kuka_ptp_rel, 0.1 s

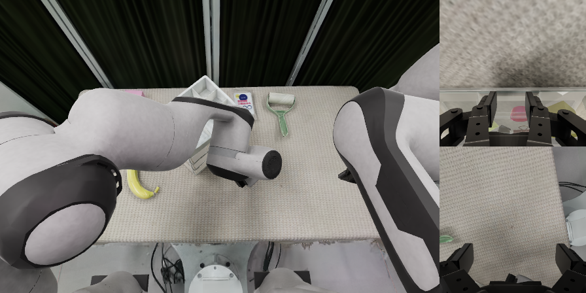R joints -11 -38 -6 -150 -4 110 46, 322 -352 319, -4 2 -100, -96 26 4, 85. L joints -12 33 -34 -124 71 125 -6, 438 -59 33, 38 39 -84, -69 73 2, 32. Camera 140 -55 837, 39 -1 -92, -2 -100 0

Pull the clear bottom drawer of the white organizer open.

L: PTP_REL {A1 0.02, A2 0.10, A3 -0.05, A4 0.01, A5 0.19, A6 -0.01, A7 -0.04}
L: GRIP(58.8)
